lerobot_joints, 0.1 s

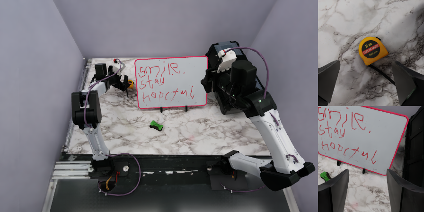R joints 25 64 84 -43 4 1, 300 -179 366, 86 32 -40, 35 -94 0, 60. L joints 5 116 76 1 36 24, 516 264 76, 67 -53 -52, -61 -79 0, 90. Camera -163 42 954, 49 0 -87, -1 -100 0
{"right_j1.pos": 24.6, "right_j2.pos": 63.9, "right_j3.pos": 84.1, "right_j4.pos": -43.0, "right_j5.pos": 4.3, "right_j6.pos": 1.0, "right_grip.pos": 65, "left_j1.pos": 4.6, "left_j2.pos": 115.6, "left_j3.pos": 76.1, "left_j4.pos": 1.3, "left_j5.pos": 35.6, "left_j6.pos": 24.3, "left_grip.pos": 98}

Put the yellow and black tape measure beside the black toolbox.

{"right_j1.pos": 24.6, "right_j2.pos": 63.9, "right_j3.pos": 84.1, "right_j4.pos": -43.0, "right_j5.pos": 4.3, "right_j6.pos": 1.0, "right_grip.pos": 66, "left_j1.pos": 4.6, "left_j2.pos": 115.8, "left_j3.pos": 76.3, "left_j4.pos": 1.5, "left_j5.pos": 37.1, "left_j6.pos": 24.2, "left_grip.pos": 98}
